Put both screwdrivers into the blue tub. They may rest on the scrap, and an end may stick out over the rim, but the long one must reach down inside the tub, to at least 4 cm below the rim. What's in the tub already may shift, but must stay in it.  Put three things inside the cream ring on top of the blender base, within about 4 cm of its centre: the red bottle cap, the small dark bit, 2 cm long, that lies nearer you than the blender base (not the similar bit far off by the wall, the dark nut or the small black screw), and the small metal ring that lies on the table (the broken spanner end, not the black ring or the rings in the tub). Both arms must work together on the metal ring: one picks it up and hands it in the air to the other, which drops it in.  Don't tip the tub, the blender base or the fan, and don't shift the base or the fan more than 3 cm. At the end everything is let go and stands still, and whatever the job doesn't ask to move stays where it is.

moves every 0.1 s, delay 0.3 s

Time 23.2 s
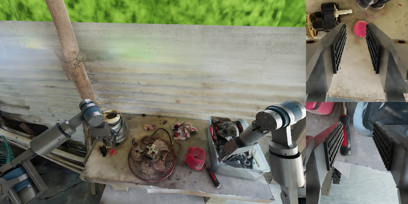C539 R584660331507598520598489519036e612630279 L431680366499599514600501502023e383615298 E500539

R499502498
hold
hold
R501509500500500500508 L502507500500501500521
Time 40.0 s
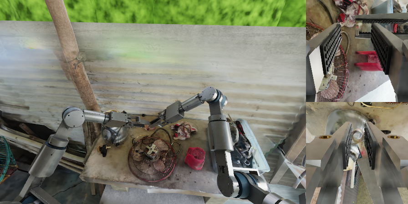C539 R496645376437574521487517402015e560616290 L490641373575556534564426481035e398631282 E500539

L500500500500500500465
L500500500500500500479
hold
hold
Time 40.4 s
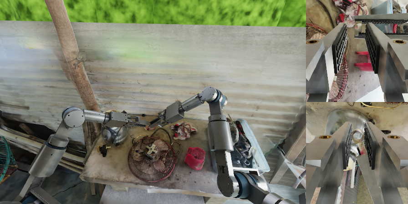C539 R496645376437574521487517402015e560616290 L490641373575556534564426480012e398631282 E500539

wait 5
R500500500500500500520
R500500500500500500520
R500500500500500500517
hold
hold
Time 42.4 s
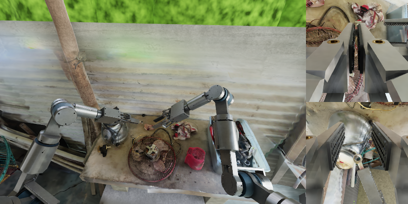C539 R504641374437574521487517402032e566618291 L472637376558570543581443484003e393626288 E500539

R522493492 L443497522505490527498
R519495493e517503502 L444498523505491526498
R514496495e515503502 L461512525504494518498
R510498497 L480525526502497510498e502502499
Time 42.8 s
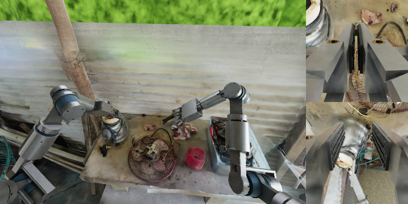C539 R515636370437574521487517402032e573619292 L448636385519582554598481494003e389617298 E500539

R505499498 L492528521500498504498e503506496
L499524517
L500519513
L499515510
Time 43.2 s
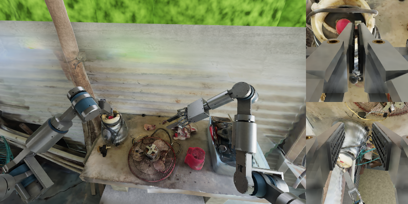C539 R519635368437574521487517402032e576620293 L435644395499582557600500501003e388613301 E500539

L500507505
L500502501
hold
hold
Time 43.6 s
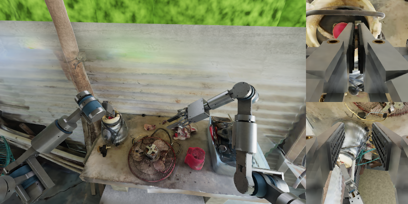C539 R520635368437574521487517402032e577620293 L435650400500582557600500501003e388614300 E500539

hold
L500500500500501500540
L500500500500501500540
L500500500500500500540
L500500500500500500529
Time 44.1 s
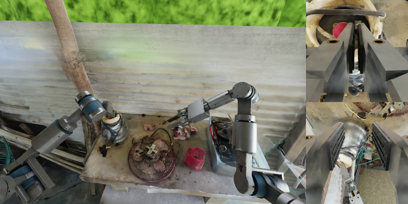C539 R520635368437574521487517402032e577620293 L435650400500582557600500501007e388614300 E500539

L500500500500500500516
L500500500500500500507
hold
hold
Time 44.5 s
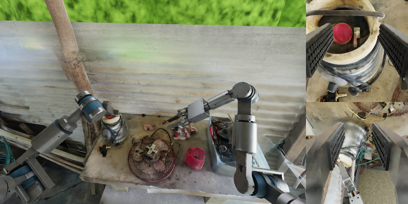C539 R520635368437574521487517402032e577620293 L436650400500582557600499501056e388614300 E500539

hold
L500493495
L500486491
L498479488
L496473484500501501500
L492479492
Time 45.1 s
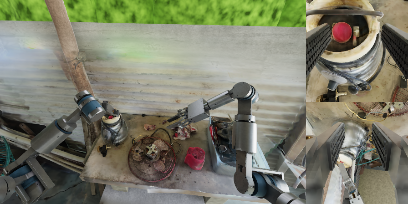C539 R520635368437574521487517402032e577620293 L436647398500582557600500500059e388614301 E500539

L490487500
L493494501
L498498500
hold
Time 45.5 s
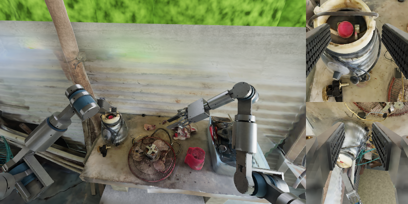C539 R520635368437574521487517402032e577620293 L434639394501582557600500499059e388612302 E500539

hold
hold
hold
hold
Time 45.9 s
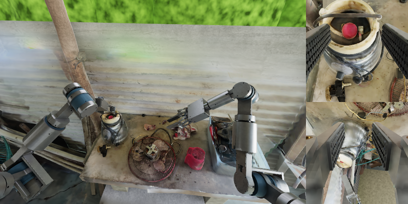C539 R520635368437574521487517402032e577620293 L433638394501582557600500499059e387611302 E500539

hold
hold
hold
hold
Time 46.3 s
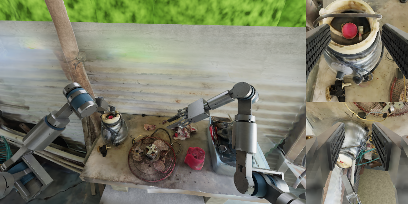C539 R520635368437574521487517402032e577620293 L433638394501582557600500499059e387611302 E500539

hold
hold
hold
hold
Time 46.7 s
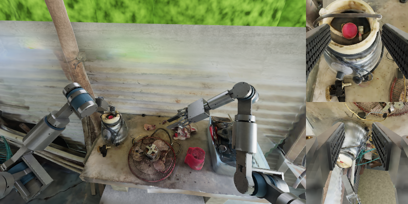C539 R520635368437574521487517402032e577620293 L433638394501582557600500499059e387611302 E500539

done
